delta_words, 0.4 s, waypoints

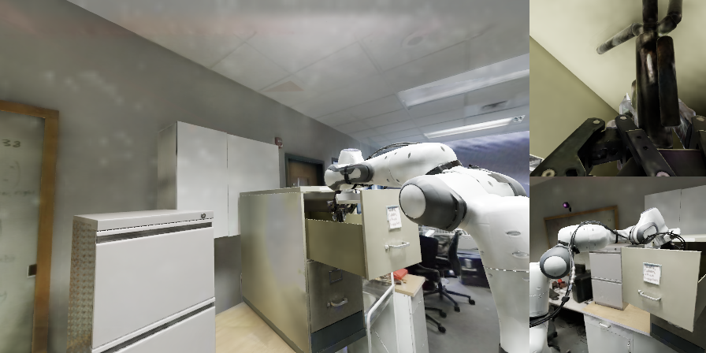R 355 113 1043, -1 85 53, -100 -3 3, 41. Camera 729, 0 -10 100, 100 3 0

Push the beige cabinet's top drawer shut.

R right 5 up 38 near 21 tipright 1 open 20
